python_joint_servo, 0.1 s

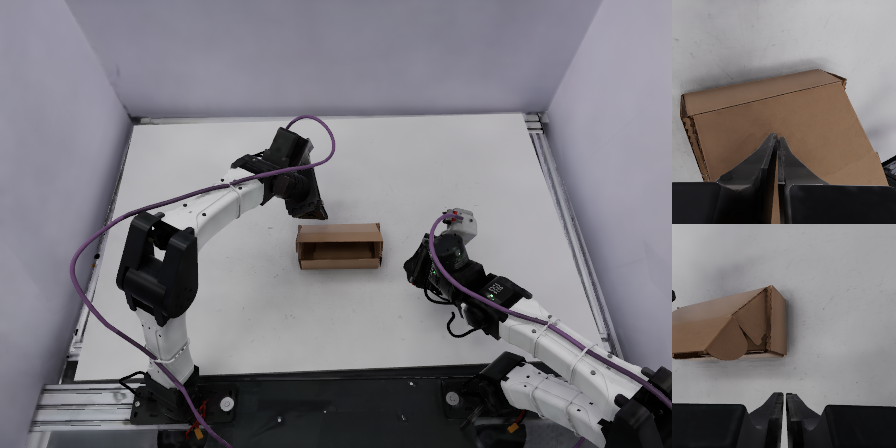R joints 36 52 31 -17 14 42, 241 -152 124, 76 25 -59, -2 -91 -41, 2. L joints -29 110 87 -35 13 -39, 376 30 117, 35 -45 -83, 0 -88 48, 0. Camera -176 -4 969, 52 0 -85, -2 -100 -1
right.servo_j([0.631, 0.913, 0.539, -0.291, 0.249, 0.729])
right.gripper.move(0.002)
left.servo_j([-0.513, 1.919, 1.525, -0.615, 0.220, -0.674])
left.gripper.move(0.000)

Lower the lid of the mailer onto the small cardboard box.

right.servo_j([0.514, 0.972, 0.595, -0.346, 0.050, 0.679])
right.gripper.move(0.000)
left.servo_j([-0.520, 1.862, 1.458, -0.559, 0.203, -0.701])
